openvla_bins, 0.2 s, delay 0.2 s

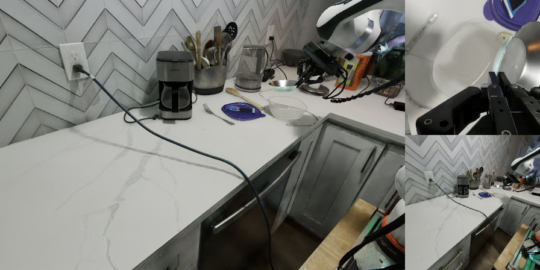R 406 -213 947, -36 56 75, -58 -76 29, 2. Camera 464, 5 -85 -53

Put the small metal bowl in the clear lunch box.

129 132 131 128 128 128 0
